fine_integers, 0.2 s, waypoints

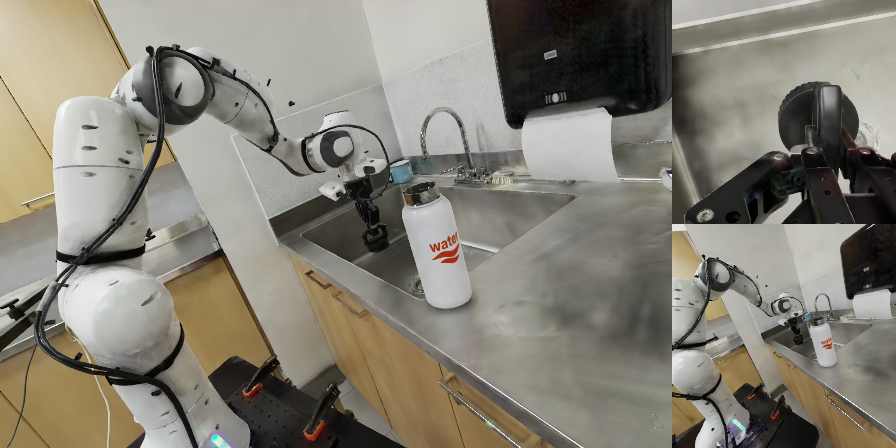R 627 8 306, -2 1 -100, 54 84 -1, 17. Camera -63 -576 659, 66 69 -31, 60 -73 -33
62660,765,30568,-8827,-29905,24,1656

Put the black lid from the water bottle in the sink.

65533,3195,26580,-8775,-30120,51,0
